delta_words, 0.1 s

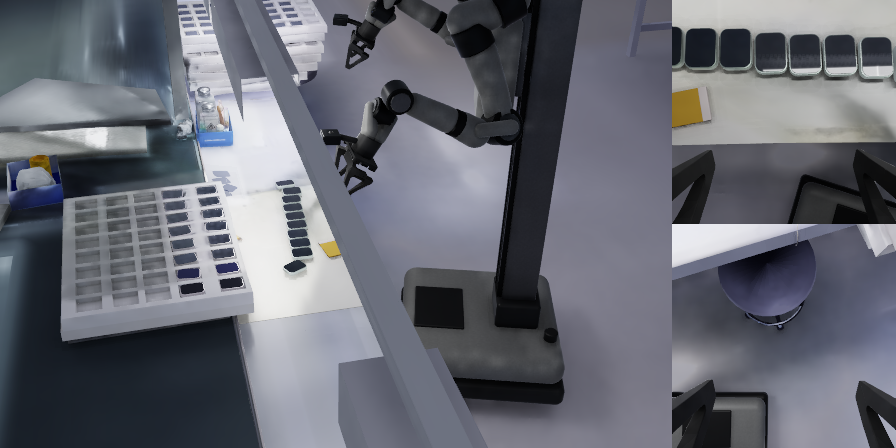R 43 934 2410, -50 86 6, 10 -2 99, 89. L 12 975 1725, -52 85 -11, -20 0 98, 89. Base. Camera 1079, 0 53 85, 100 0 0

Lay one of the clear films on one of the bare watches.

R right 0 L right 0 B510497496
